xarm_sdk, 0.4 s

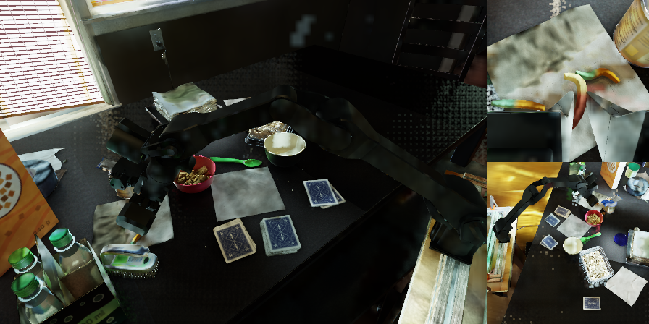R 560 274 43, 51 20 -84, 44 -90 5, 10. Camera 96 477 503, 50 -61 -61, -80 -60 -6
arm.set_servo_cartesian([559.6, 273.7, 42.5, 176.5, -33.1, 28.3])
arm.set_gripper_position(97)

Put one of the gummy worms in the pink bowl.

arm.set_servo_cartesian([562.2, 223.4, 62.1, 177.5, -30.5, 25.7])
arm.set_gripper_position(0)
